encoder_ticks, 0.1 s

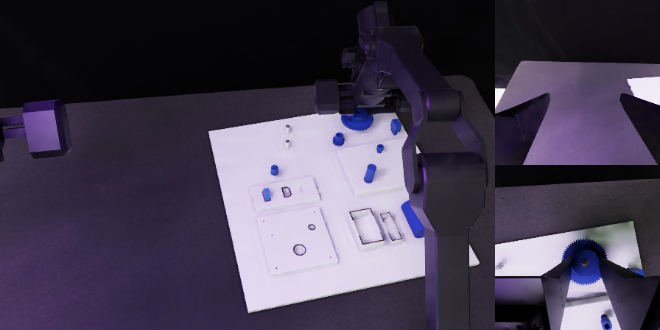R joints -4 138 122 -52 0 0, 558 -282 49, 38 -2 -93, -6 -100 0, 29. L joints 1 69 74 -44 -1 -1, 348 254 286, 78 2 -62, 3 -100 0, 86. Camera -106 -10 735, 63 -5 -78, -10 -100 -1
2008,3621,3439,1458,2047,2046,29,2058,2828,2892,1543,2041,2039,86

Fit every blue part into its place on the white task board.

2015,3609,3447,1442,2052,2053,0,2058,2828,2892,1543,2041,2039,86
